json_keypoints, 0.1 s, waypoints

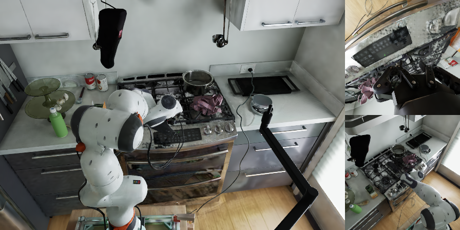R 510 -177 136, 55 11 -82, 25 92 30, 61. Camera -508 -210 1044, 76 -2 -65, -2 -100 0
{"arm": {"points": [443.6, -190.3, 234.6, 499.9, -214.0, 123.7, 520.3, -139.3, 147.7]}}

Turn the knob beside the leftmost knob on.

{"arm": {"points": [429.4, -151.8, 234.4, 480.9, -179.4, 122.1, 493.2, -101.4, 137.4]}}
